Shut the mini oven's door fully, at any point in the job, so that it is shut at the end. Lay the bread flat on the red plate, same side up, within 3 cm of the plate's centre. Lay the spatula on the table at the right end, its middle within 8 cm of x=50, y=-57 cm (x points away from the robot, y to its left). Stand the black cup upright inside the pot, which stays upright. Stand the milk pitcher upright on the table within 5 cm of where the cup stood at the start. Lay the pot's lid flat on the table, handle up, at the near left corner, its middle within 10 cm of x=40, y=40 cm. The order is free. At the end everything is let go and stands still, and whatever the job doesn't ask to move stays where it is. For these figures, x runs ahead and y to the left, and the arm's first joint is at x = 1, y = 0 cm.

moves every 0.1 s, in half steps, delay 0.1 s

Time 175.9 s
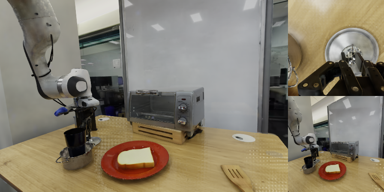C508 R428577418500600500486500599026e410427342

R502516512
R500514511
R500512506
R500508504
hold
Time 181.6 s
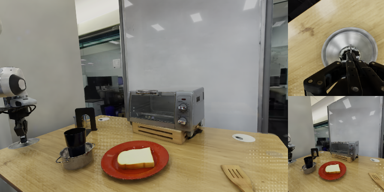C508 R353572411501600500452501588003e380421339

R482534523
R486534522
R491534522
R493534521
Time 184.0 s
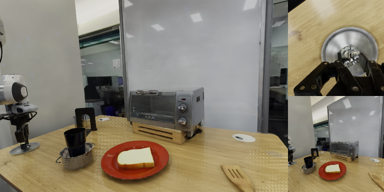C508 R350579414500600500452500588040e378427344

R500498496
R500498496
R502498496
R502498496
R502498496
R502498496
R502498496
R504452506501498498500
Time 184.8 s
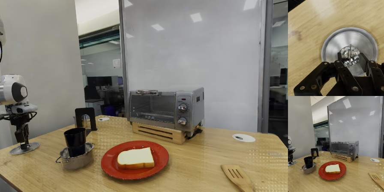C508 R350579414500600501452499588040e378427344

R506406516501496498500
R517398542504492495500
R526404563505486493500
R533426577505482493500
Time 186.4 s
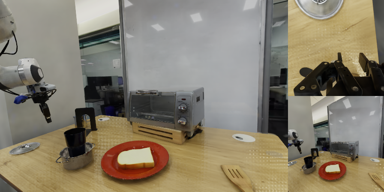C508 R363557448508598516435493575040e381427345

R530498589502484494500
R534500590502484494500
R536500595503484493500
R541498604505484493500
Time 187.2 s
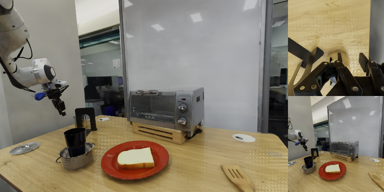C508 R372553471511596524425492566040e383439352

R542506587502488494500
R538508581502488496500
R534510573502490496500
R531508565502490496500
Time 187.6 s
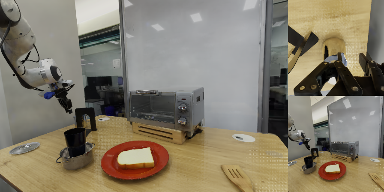C508 R377553481513596527422493562040e384446356

R530508558501492498500
R527508550501492498500
R525506543500494500500
R523506538498494499500
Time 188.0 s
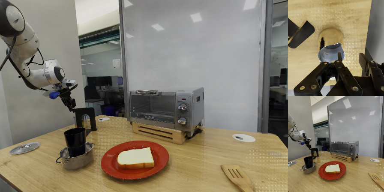C508 R379553487513595529420493560040e385451358

R523506533
R521506533
R521508533499494502500
R519508527
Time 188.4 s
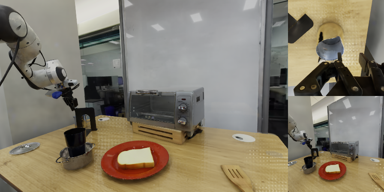C508 R381553490514595529419494559040e385455359

R516508520
R513508514
R511506511
R510506508
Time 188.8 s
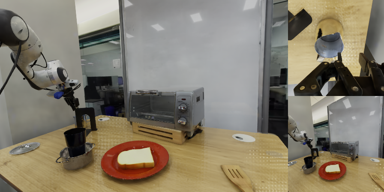C508 R382553492514594530419494558040e385457360

R510506508
R508504508
R505502509
R500500506
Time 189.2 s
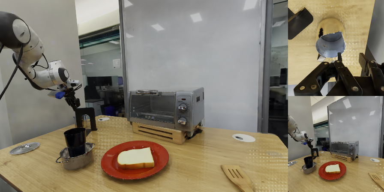C508 R383554492513595529418494557040e386459360

R497498503
R494498500
R494498498
hold
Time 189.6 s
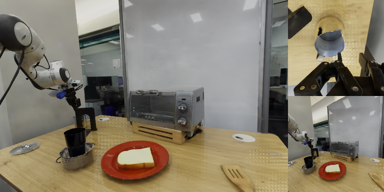C508 R383554493512595529418493557040e387460360

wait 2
R504514491
R505530483
R506542481
R508548486
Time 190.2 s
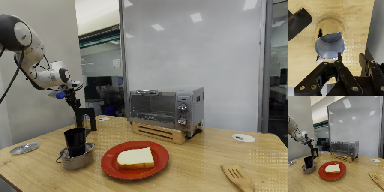C508 R383556492512595528418493557040e387461360

R509536493
R510530498
R511526500
R510522502
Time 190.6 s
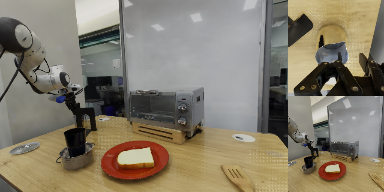C508 R383562490511596527418494556040e387462361

R509516504
R509516504
R508516506505502498500
R508518506505502498500
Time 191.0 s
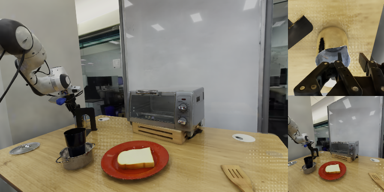C508 R383564490511596527418494556040e387464361

R508522508505502498500
R508516508505502498500
R507510509505502498500
R506504511505502498500
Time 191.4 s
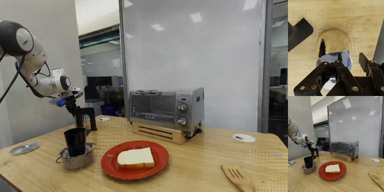C508 R383567489511596526418494556040e387465361

R508500512508502497500
R506500511505502498500
R506500511505502498500
R505502509505502498500
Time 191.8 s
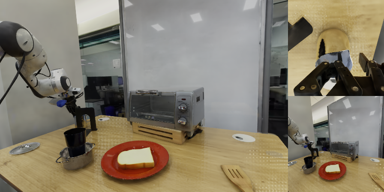C508 R384567490511596527418494556040e387465361

R504502506
hold
hold
hold
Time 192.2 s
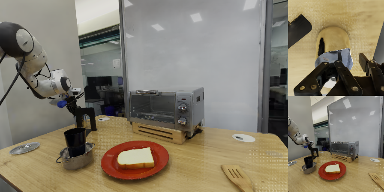C508 R384567491512595529418493556040e387466361

hold
hold
hold
hold
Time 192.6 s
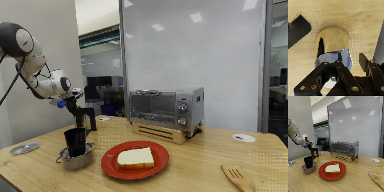C508 R384567491512595529418493557040e386466361

R501498498498500499460
R501498498498500499460
R501498498498500499464
R501498498498500499473
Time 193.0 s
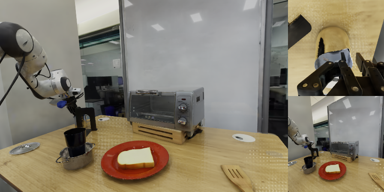C508 R384567491512595529418493557023e386466361

R501498498498500499482
R501498498498500499491
R501498498500500500494
R501498498500500500495
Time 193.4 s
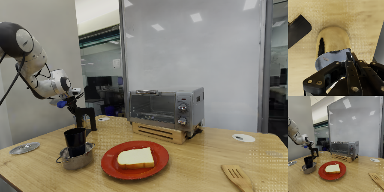C508 R384567491512595529418493557006e386465361

R499498497500500500495
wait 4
R499450497
R499400497
R500356494
R502328486
R507326468
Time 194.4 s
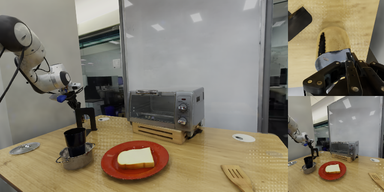C508 R385555493513594531418493557005e387459360

R516334452495498502495
R533356427494498504495
R550374408493496506495
R557410396493494506495
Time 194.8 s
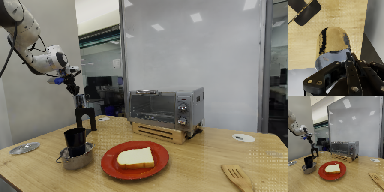C508 R388529490516594531420494559005e388442354

R557440391493494506495
R551460394495492507495
R531478415497492507495
R530486419500492506495
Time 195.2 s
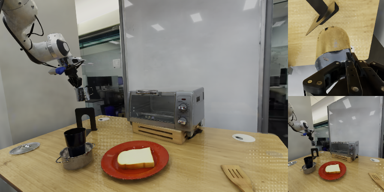C508 R399519478517594528420496560005e392427345

R533490421501492507495
R541492418501492507495
R536492430501492507495
R540492430502492505495
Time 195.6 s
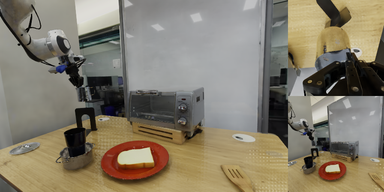C508 R406518467516595527420496560005e394419338

R540492430504492506495
R544494425504492506495
R537494438504492506495
R542494437504492506495
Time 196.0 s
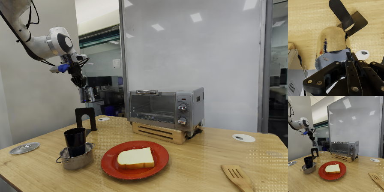C508 R414519458516595527420496560005e397414331

R544494436505492504495
R550494432505492504495
R541494444505492504495
R544494442505494504495
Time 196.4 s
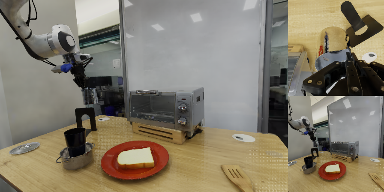C508 R424520447515595526420496560005e399409325

R548494442505494504495
R556496439506494502495
R547494450506494502495
R551496450506494502495
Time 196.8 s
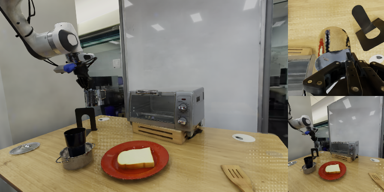C508 R431521439514596526420496560005e400407320

R554496449507492503495
R563498444507492503495
R554496453506494500495
R559496453506494500495
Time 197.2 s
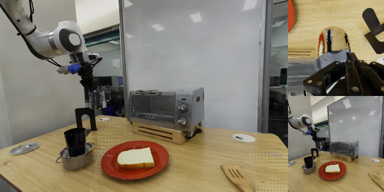C508 R440523429513596526420495559005e402405316

R558496455506494500495
R564498451506494500495
R558496459507494499495
R561496458507494499495
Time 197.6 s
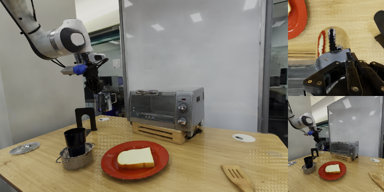C508 R448525422513596526420495559005e403404313

R562498457507494499495
R568500451507494499495
R560496460507496499495
R563496459507496499495
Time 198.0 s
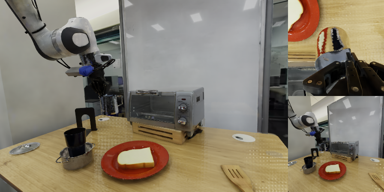C508 R457527414513596526419495559005e405403311

R565496458507494499495
R572498452507494499495
R564496462508494497495
R566496461508496497495
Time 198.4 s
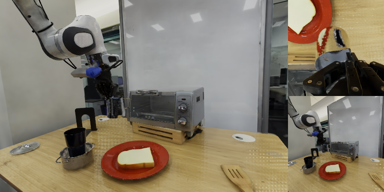C508 R467530405512596526419494559005e407403309

R567498459508496497495
R574500453508496497495
R566498463506496496495
R571500460506494496495
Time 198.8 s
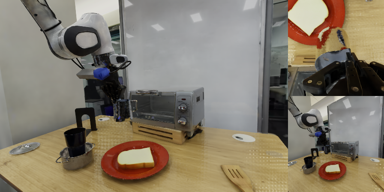C508 R475531398511596526420493559005e409403308

R573502461506494496495
R580506455506496496495
R569506464506496496495
R572510463506496496495
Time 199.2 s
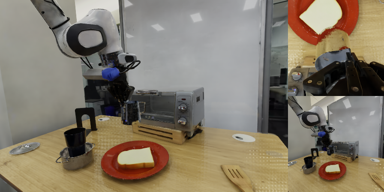C508 R484532390511596527419493559005e411403306

R576512465506496496495
R582514459504496495495
R575512471504496495495
R580512471506496496495
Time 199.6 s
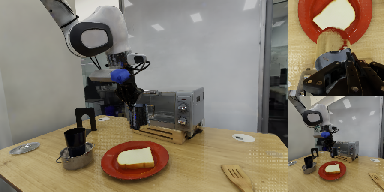C508 R492534382511596527420493559005e414403305

R586512471506496496495
R593512465506494496495
R583510474506494496495
R583512472505496498495
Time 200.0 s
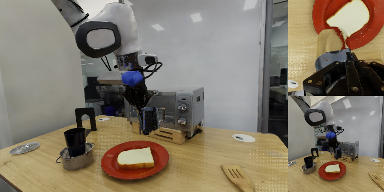C508 R503536373512596527419494559005e418405304

R584514470505496498495
R588516466505496498495
R578514474505496498495
R579524472505496498495
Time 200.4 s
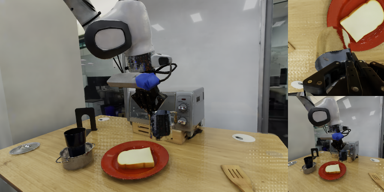C508 R510538366512596527420494559005e423406304

R579534472505494498495
R581540471505494498495
R579556472505496498495
R576570480505496498495
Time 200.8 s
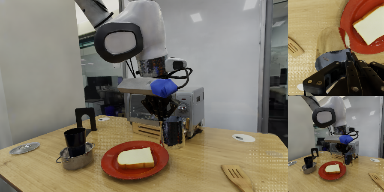C508 R519543359512596527419494559005e428409304

R565568490505496498495
R556574500506496496495
R550570506507496494495
R546566510505496493495
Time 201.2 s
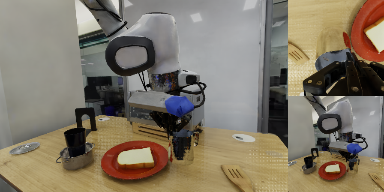C508 R523553354510596527419492558005e436415305

R541548511505498493495
R538540512506498492495
R536534513506498492495
R534530512506498492495
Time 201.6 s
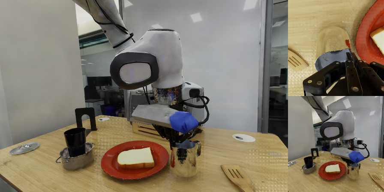C508 R525561354510596526419492558005e442420306

R533528509506498492495
R531520509505498493495
R531520509507498494495
R531518509505498493495
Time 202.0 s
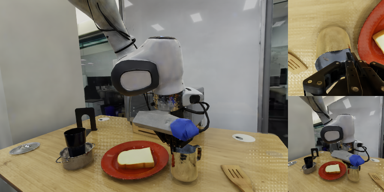C508 R525564354510596527419492558005e444422306

R531520509506498492495
R529522508506500492495
R528518510506500492495
R528512510505498493495
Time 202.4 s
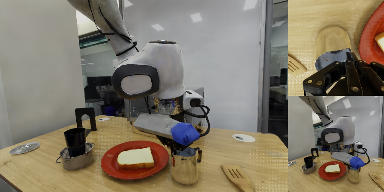C508 R525567355510596527419492558005e445424306

R529506508505498493495
R529502508505498493495
R527502507505498493495
R527502507505498493495
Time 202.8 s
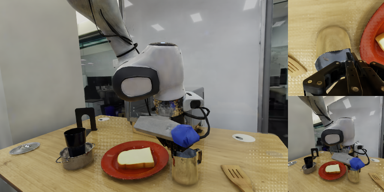C508 R526567355510596527419492558005e446424306

R524504506505498493495
R516504503
R508504501
hold
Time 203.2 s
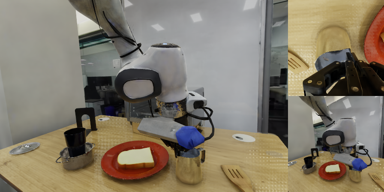C508 R529568355512595529418493557005e447426306

hold
hold
hold
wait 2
R498500499499500502535
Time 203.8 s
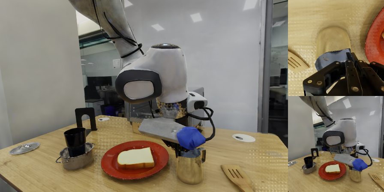C508 R529568356513595530418493557005e448426306

R498500499499500502535
R498500499499500502532
R498500499499500502523
R498500499499500502515
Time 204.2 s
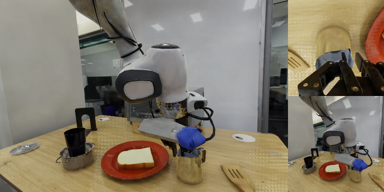C508 R529568356513595530418493557029e448426306

R498500499499500502506
hold
hold
hold
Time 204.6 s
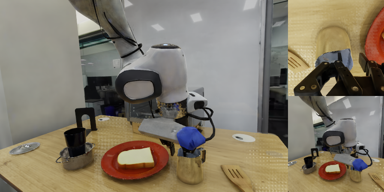C508 R529568356513595530418493557040e448426306

hold
hold
hold
hold
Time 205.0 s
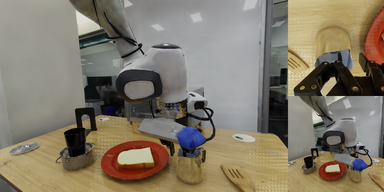C508 R529568356512595530418493557040e448426306

hold
hold
R498454499
R498408499
R498366499
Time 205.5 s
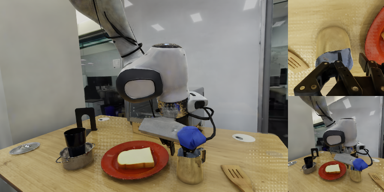C508 R529567356512595529418493557040e446425306

R494338500
R485376494
R477426488
R474474485
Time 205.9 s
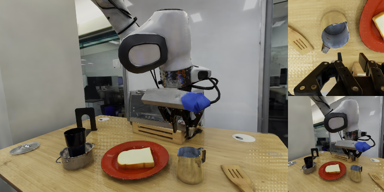C508 R532547358512594531418492556040e439416304

R477502484
R482510486
R489504491
R497496497
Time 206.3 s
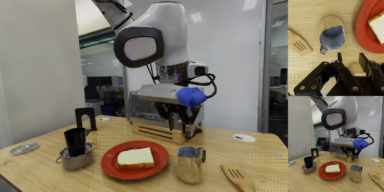C508 R529546356511595530418492557040e436414303

R504492502
R504490502
R504492502
hold
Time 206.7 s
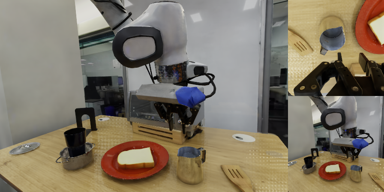C508 R529545356512595529418493557040e436414303

hold
hold
hold
hold
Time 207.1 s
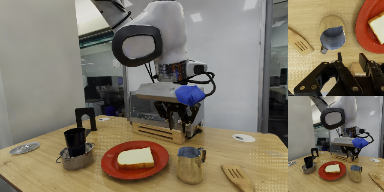C508 R529545355512595529418493557040e435413303

hold
hold
hold
hold
